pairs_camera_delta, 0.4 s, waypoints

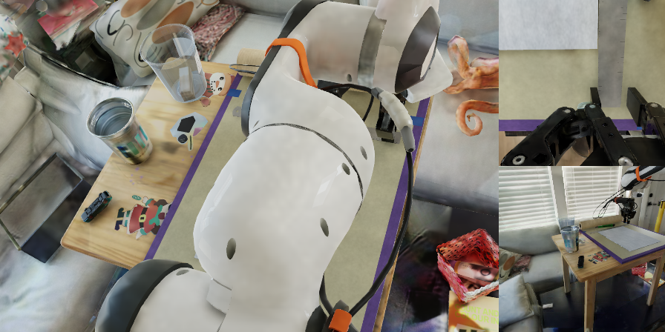R 250 -66 811, 20 53 82, 37 -82 44, 33. Camera 724, -22 -52 -82

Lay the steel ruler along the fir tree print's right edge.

position x=+9 y=+10 z=+11 rotation rx=+0.2 ry=+0.6 rz=-1.1 grip=-1
